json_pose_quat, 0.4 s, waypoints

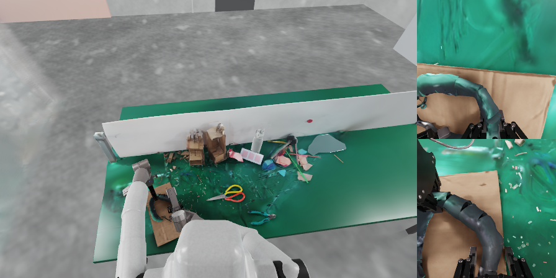R 454 180 23, 64 24 -73, 30 -95 -6, 44. L 508 293 29, -19 -9 -98, 89 39 -21, 16. Camera -89 5 1236, 65 -4 -76, -8 -100 -1
{"right": {"position": [0.454, 0.180, 0.023], "rotation": [0.082, -0.921, -0.132, -0.357], "gripper": 0.044}, "left": {"position": [0.508, 0.293, 0.029], "rotation": [0.055, -0.543, -0.833, 0.090], "gripper": 0.016}}

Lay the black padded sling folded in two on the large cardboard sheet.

{"right": {"position": [0.454, 0.181, 0.023], "rotation": [0.083, -0.920, -0.134, -0.358], "gripper": 0.000}, "left": {"gripper": 0.000}}
